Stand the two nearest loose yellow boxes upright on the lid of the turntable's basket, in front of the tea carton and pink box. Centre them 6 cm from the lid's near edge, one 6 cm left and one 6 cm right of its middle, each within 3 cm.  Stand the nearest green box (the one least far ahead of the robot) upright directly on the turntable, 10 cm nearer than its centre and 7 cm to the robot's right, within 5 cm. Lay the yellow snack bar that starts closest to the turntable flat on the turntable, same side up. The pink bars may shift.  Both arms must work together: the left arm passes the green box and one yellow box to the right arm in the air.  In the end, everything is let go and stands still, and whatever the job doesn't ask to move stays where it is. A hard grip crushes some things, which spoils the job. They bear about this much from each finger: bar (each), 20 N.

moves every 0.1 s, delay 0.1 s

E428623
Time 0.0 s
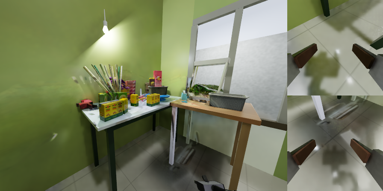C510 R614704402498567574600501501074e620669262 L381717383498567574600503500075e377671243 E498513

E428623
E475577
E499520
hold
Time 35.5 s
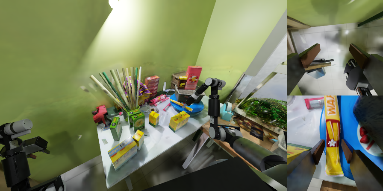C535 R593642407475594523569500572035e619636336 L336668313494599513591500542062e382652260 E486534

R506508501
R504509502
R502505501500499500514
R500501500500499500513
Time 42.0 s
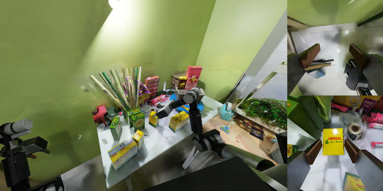C535 R522632373452579538562500578046e592646324 L336668313494599513591500542062e382652260 E486534

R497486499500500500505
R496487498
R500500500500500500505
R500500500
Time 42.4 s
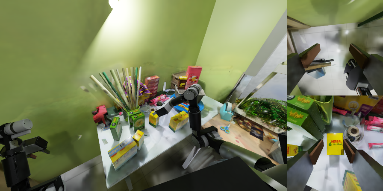C535 R521627372452579538562500578040e589643328 L336668313494599513591500542062e382652260 E486534

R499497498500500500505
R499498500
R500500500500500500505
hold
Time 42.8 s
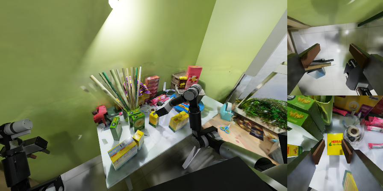C535 R521626372452579538562500578034e589643328 L336668313494599513591500542062e382652260 E486534

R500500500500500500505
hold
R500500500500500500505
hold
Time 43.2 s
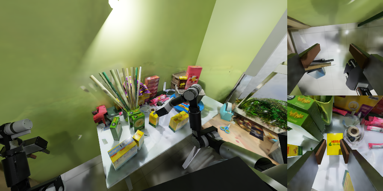C535 R521627372452579538562500578028e589643328 L336668313494599513591500542062e382652260 E486534

R500499500500500500505
hold
R500500500500500500505
hold
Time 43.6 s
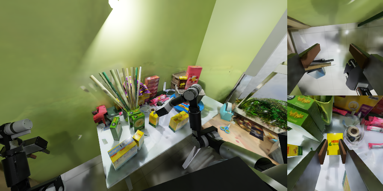C535 R521627372452579538562500578022e589643328 L336668313494599513591500542062e382652260 E486534

hold
hold
hold
R500500500500500500540
R500500500500500500540
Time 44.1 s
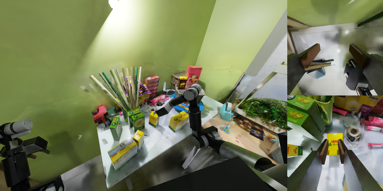C535 R521627372452579538562500578031e589643328 L336668313494599513591500542062e382652260 E486534

R500500500500500500520
hold
hold
hold
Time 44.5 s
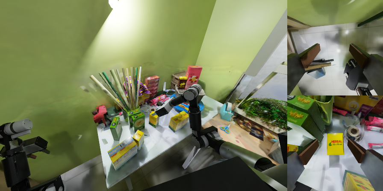C535 R521627372452579538562500578062e589643327 L336668313494599513591500542062e382652260 E486534

hold
R500504502
R500509504500501500500
R501512503
R501512502
R500512501
